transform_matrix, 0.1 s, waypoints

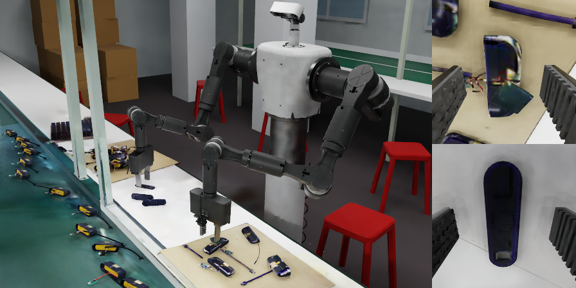R 557 -294 31, -1 0 -100, -83 -56 1, 64. L 596 287 66, 1 -1 -100, 28 -96 1, 53. Camera 1337 1414 872, -53 -78 -34, -83 56 0
right matrix: 0.556 -0.831 -0.005 0.557 -0.831 -0.556 -0.004 -0.294 0.000 0.007 -1.000 0.031; gripper: 0.064
left matrix: 0.959 0.284 0.009 0.596 0.284 -0.959 -0.007 0.287 0.006 0.009 -1.000 0.066; gripper: 0.053

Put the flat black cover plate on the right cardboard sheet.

right matrix: 0.564 -0.826 -0.005 0.554 -0.826 -0.564 0.003 -0.285 -0.005 0.002 -1.000 0.021; gripper: 0.049
left matrix: 0.955 0.295 0.002 0.597 0.295 -0.955 -0.003 0.286 0.001 0.004 -1.000 0.065; gripper: 0.052
